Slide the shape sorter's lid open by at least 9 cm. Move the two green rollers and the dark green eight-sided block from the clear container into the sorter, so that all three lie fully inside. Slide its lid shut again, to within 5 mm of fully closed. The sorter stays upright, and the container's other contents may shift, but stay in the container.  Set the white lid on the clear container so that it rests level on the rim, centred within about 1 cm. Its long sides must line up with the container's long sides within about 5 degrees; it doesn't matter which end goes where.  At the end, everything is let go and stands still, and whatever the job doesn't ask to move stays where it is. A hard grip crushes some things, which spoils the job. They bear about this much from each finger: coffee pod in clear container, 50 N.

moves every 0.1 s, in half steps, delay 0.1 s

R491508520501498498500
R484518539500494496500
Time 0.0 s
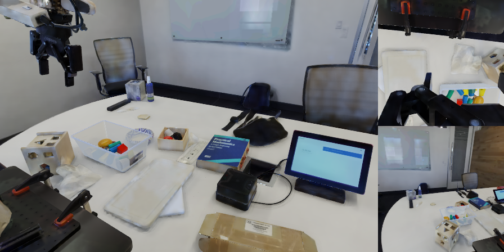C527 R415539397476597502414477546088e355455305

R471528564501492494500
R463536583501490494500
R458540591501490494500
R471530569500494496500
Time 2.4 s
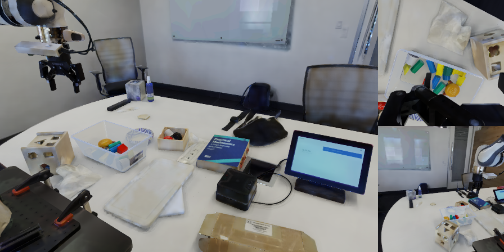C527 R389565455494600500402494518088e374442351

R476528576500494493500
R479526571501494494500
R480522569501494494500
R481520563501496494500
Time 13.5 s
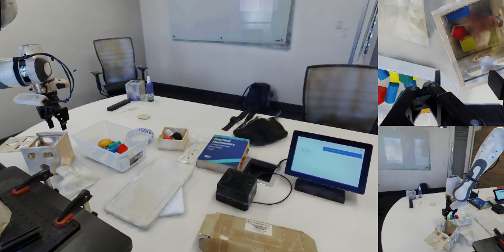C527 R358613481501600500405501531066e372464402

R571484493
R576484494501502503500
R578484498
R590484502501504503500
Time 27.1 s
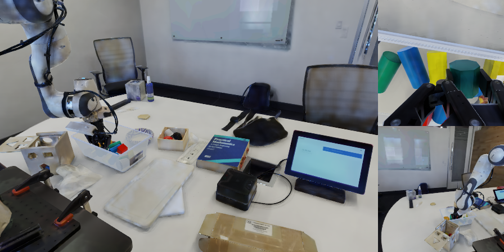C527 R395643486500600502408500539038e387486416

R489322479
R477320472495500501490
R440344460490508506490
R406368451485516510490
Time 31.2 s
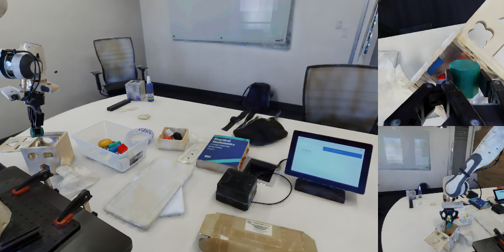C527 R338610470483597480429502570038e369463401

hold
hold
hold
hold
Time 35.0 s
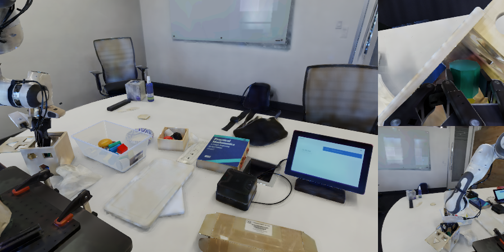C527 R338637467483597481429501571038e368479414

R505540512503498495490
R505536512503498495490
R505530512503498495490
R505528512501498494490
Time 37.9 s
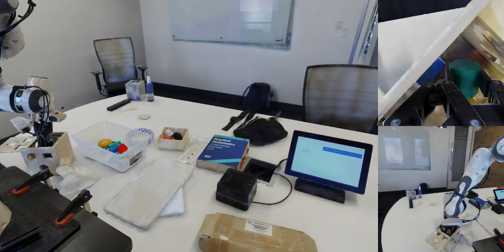C527 R339642469486597483429502570038e366483416

R499500502500500500508
hold
hold
hold
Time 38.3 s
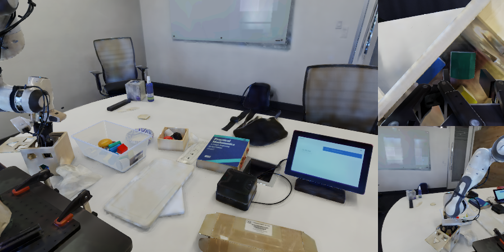C527 R339642469486597483429502570046e366483416

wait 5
R500482500
R500462500
R500442500
R500428493
R501412487
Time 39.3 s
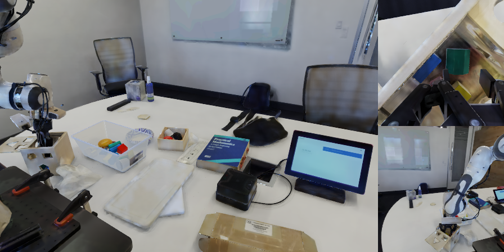C527 R338637471486598485429501570046e366479414

R503402483
R505378480
R508360479
R543368482497502498476
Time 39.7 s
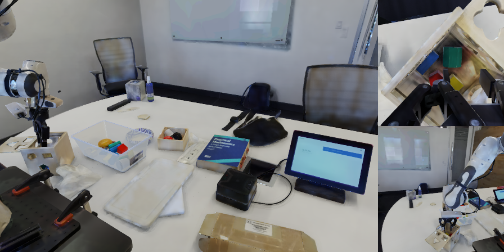C527 R338622472486598484429501570046e367470407

R580386482500504496476
R607430484502506492478
R620466483502506492489
R614492484502504492500
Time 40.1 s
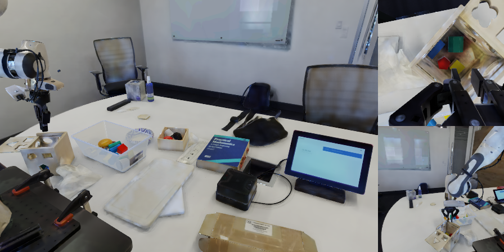C527 R349608473488599487432501573021e370461398

R581504485
R577506495503500495500
R580504499505500496500
R594504502508500495500
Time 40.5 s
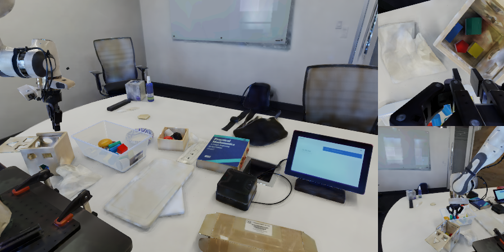C527 R362609472491599488434503575021e373460397

R576502501507500497500
R582502500507500497500
R585500502508500495500
R596500503509500493500
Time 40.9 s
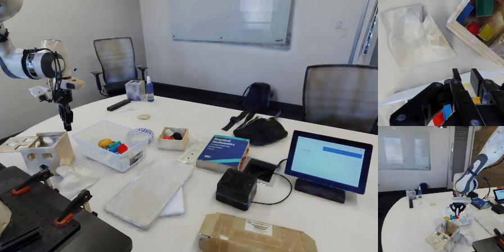C527 R373609473494599492436502577021e375460397

R576500501506498494500
R579500500505498496500
R583502501505498496500
R596504503508500495500
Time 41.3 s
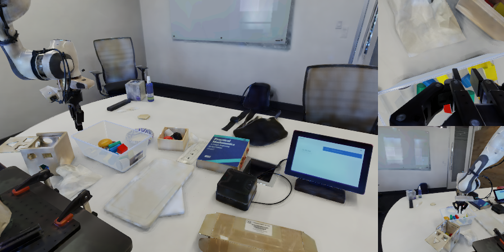C527 R385609473497600494438502579021e378460396

R578504502506498494500
R581506501506498494500
R584508503506498494500
R595510505506500494500
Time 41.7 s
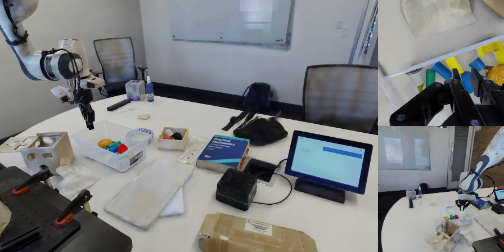C527 R396609474499600498440502580021e381460396

R580512503505498496500
R583522505506500494500
R585530509507500492500
R596536510507500492500
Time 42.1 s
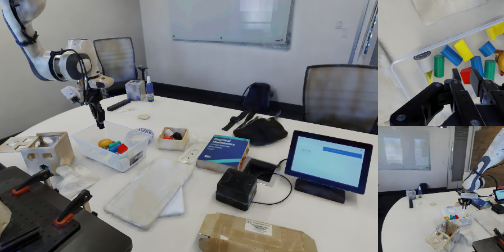C527 R407609474502600501442500582021e384460397

R577534508504498493500
R564548510503496495500
R548560512
R540566515
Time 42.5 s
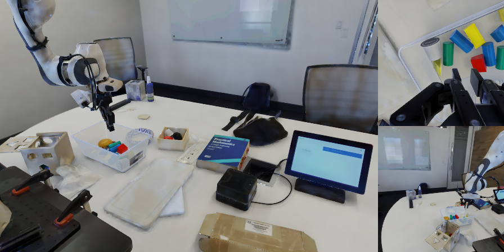C527 R416613474505600503444500583021e386463399

R538568514
R536560514
R527546514
R520538514
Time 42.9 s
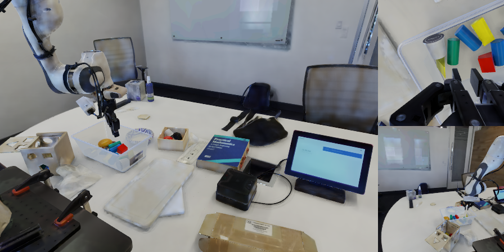C527 R420620474506600503444501583021e388467403

R512534514
R509534512
R509536512
R510538511
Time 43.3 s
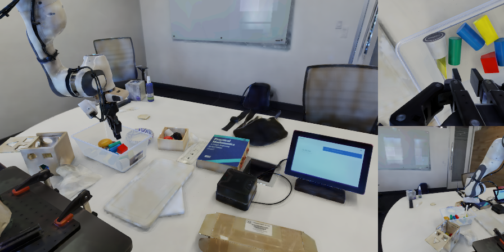C527 R420623474506600503443501582021e389470405

R510538511
R510534511
R510528511
R508522510
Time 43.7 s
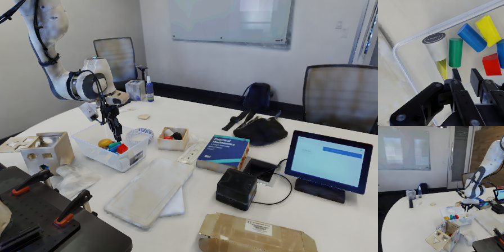C527 R421625474506600503443501582021e389471407

R508518510
R508516510
R507514509
R506510506
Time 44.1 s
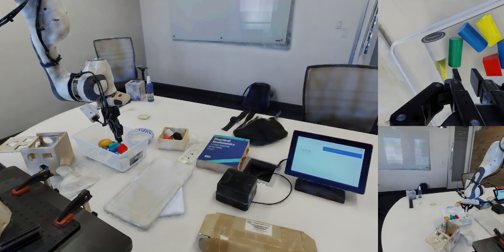C527 R422627475506600503442501581021e390473407

R502506504
hold
hold
R496498500
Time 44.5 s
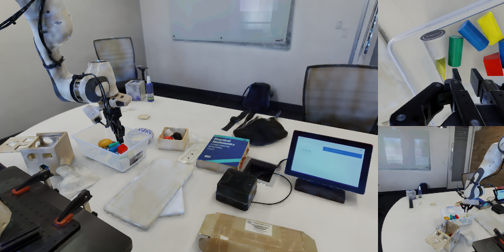C527 R422628476505600504442500581021e391474408

R498498499
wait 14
R499518497494504499500
R502538497487504499500
R502562497481506500500
R503582502477506500500
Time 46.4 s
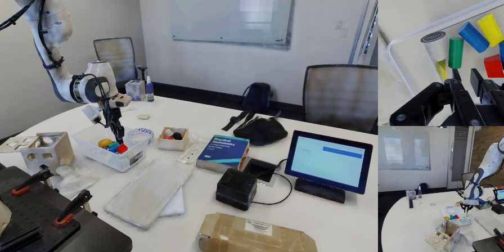C527 R421630475505600500442503582021e391476410

R505588508482506499500
R507586511488504497500
R507568511492504498500
R507556509494502499500
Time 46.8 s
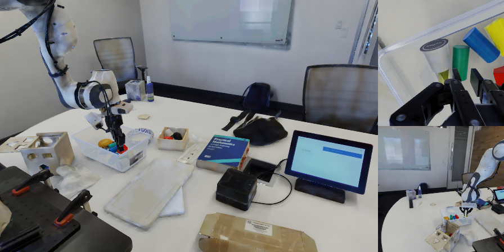C527 R421640475504600494443507582021e390483414

R507546509
R507542509
R505540508
R505536508
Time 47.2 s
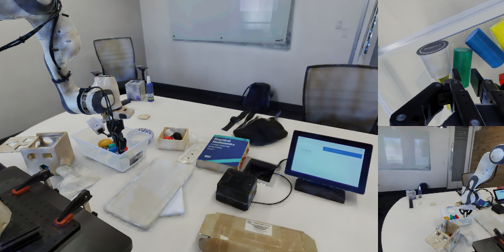C527 R421645475505600493443508582021e391487417

R505528508
R505522508
R505516508
R503514507
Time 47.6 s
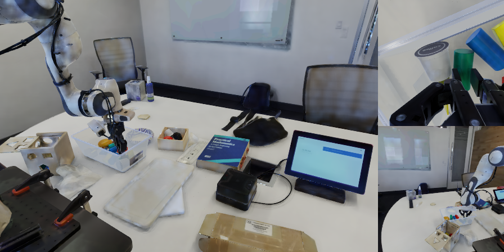C527 R422647475505600493443509582021e391489418

R504512505500504500515
R503510502498502499515
R502506501498502499512
hold
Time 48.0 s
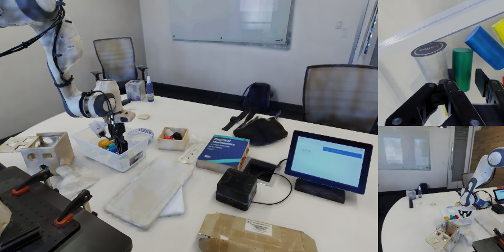C527 R422649476505600493444509582036e391491418

R500500496
R500498496
R499498495
R499498495
R499498495
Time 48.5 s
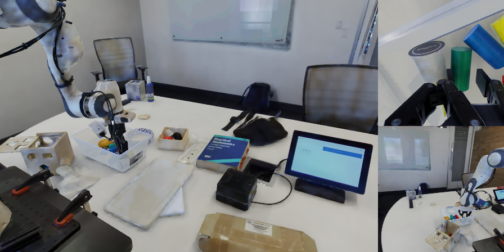C527 R422649476505600493444509583036e391491419

R500498496
R500498496
R500502496
R500508496
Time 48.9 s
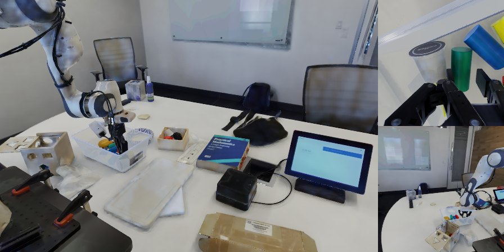C527 R422649476505600492444510583036e391492419

R500514496
R500520496
R502518497
R501516498
R502514501
R502510501
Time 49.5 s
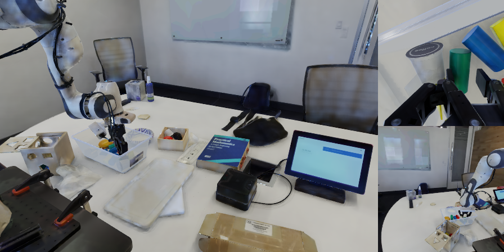C527 R422650475505599491444510582036e391492419

R501508503503500499464
R501508503503500499464
R502506504503500499468
R501504505503500499473
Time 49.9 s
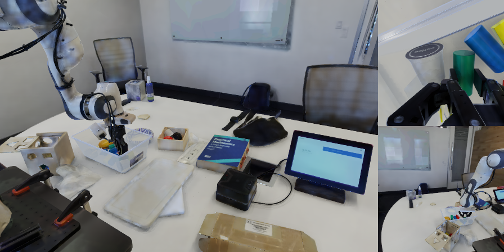C527 R422651475505599491444510582028e391493419

R501504505503500499473
R501504505503500499473
R501504505
R501504505
R501504505
R500504504
R500504504
R501504503
R501504503
R501504503
R501504503
R501504503
R501504503
R501504503
R501482503
R501458503
R499420502
R497384501
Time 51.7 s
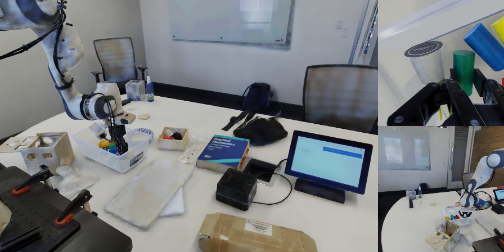C527 R423650476506600492445510583028e390491418

R493346496
R489320484
R485354475
R470354468495498504490
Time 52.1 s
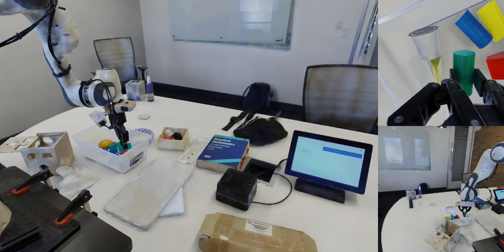C527 R424632480506600495445508583028e389481413

R460354465493496503490
R437374465497494505490
R417390467501492505490
R404412466505492508490
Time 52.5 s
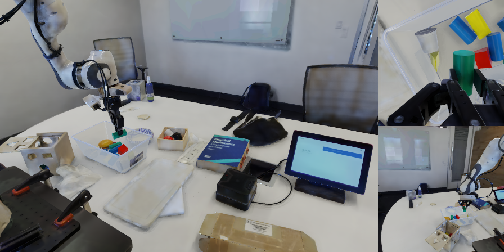C527 R419617481505600496444506583028e386470406

R391440464504492509490
R387458468506492510490
R385470474507492511490
R416476478507494509490
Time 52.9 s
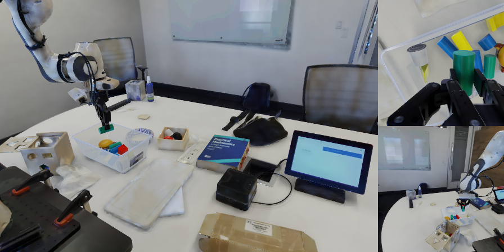C527 R405612479501600498441502580028e382464401

R416476481508494507490
R412476483509494508490
R398474484510494511490
R418474482507496509490
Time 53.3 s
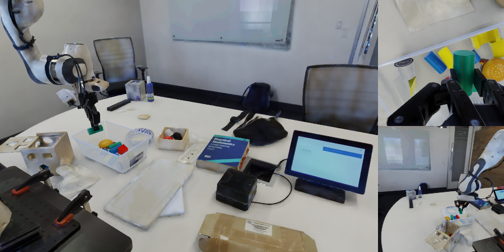C527 R393613479498600502438498579028e380463400

R418472482508496507490
R414472484509494508490
R401474483511494509490
R420474483508494507490
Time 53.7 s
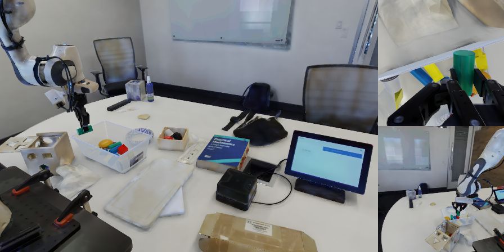C527 R381613479495600505437492577028e377462400

R418474482508494507490
R417474483508494507490
R405474483509494508490
R424474483508496507490
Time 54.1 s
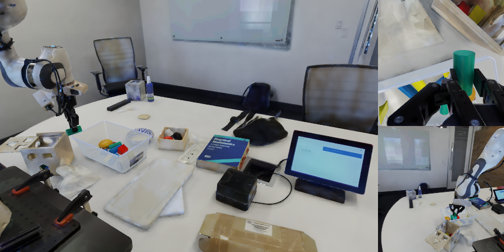C527 R370613479491599509435488575028e375462399

R421474484508494507490
R419474484508494507490
R407476484509494508490
R426476484506494506490
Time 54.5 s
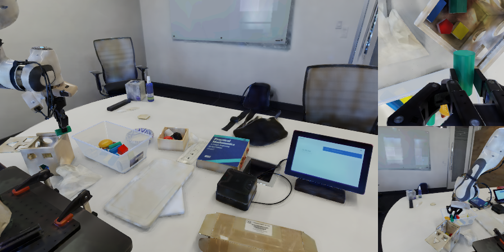C527 R358613479488599512434483573028e373462399

R430480484506496506490
R438480487506496506490
R442482489507496504490
R445484486507496504490
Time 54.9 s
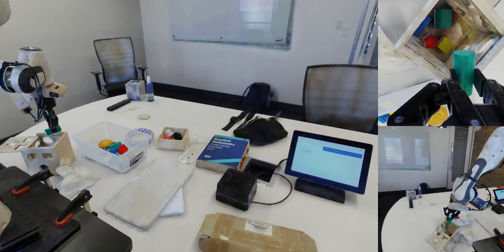C527 R349612479485598515433479571028e371462399

R452486488505496503490
R463488488
R469488489
R474488489503498502490
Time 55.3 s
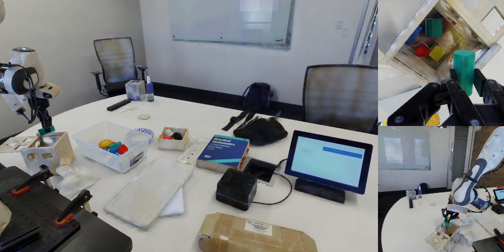C527 R343612479484597516432477570028e369462399

R473488491
R471490490
R471490490502498504490
R473490491
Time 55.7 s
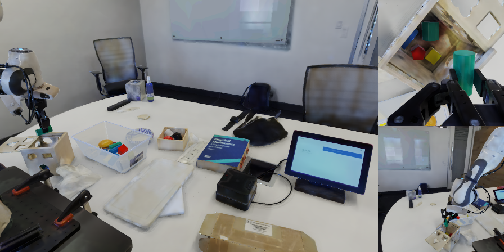C527 R340612479483597517432476569028e368462399

R480488491
R488488493
R492488493
R492488493
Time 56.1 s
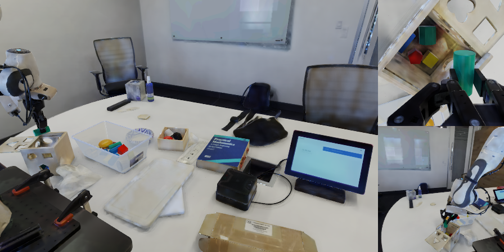C527 R338612479482597517432475569027e368463400

R492488493
R495488492
R498488492
R502490492
R506490494
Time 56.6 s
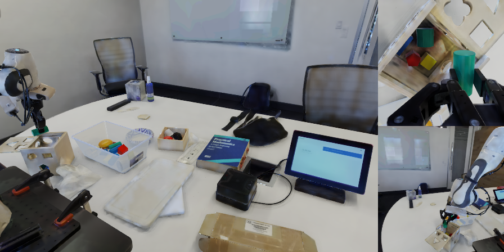C527 R337612478481597518432475569027e368462399

R506490494
R505492496
R502496497
hold
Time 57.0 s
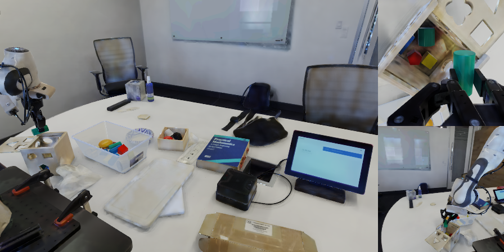C527 R338610478482597518432474569027e368461399

hold
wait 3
R499520502
R499538502
R499568502
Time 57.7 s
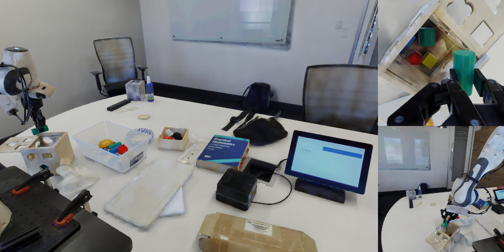C527 R338611477482597518432475568027e368462399

R500592504
R498600511
R497600517503500499490
R496592523
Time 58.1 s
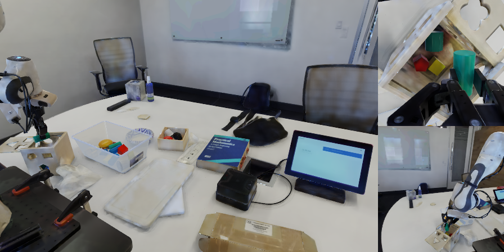C527 R339621475482597516431476568027e368467405

R495584525
R496572523
R497564521
R498558520
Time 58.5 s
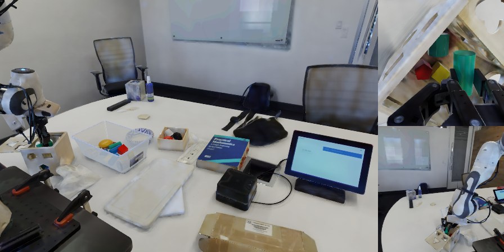C527 R338630475482597516431476568027e368474411

R496556519
R497554517
R498554515
R498554515
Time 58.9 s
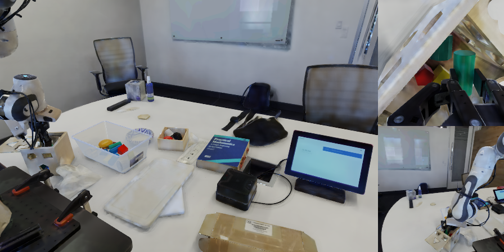C527 R338636475482597517431476569027e368479414

R498554515
R498544515
R498534515
R497526512
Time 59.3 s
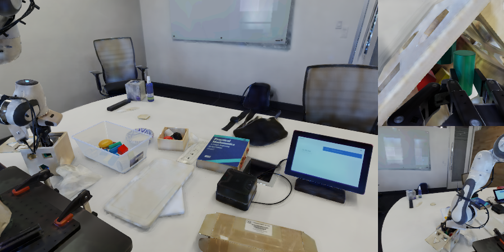C527 R338640476482597517431476569027e368483416

R497520512
R498516511
R498512508
R498508503502500501514
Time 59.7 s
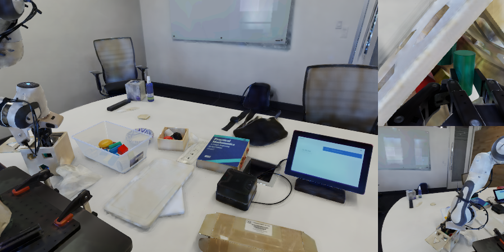C527 R338642477482597518431475568027e368485417

R499502502500500500508
R498498499500500500508
R498496499
R499496497
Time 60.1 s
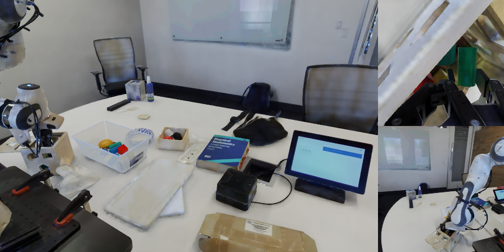C527 R338643478482597518431474568035e369486418

R499496497
R500496496
R500496496
R500496496
R500496496
R500476496
R500456496
R500432493
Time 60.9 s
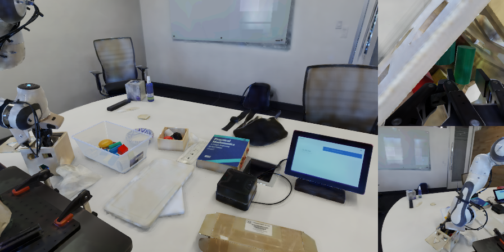C527 R338642478482597519431474568035e369484417

R500414488
R500390484
R502370480
R510352483
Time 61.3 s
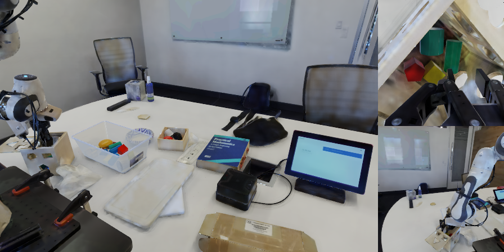C527 R338630480482596520431473567035e369476411

R515342483
R544376493493504496487
R571414502490506494487
R585450509488506493489
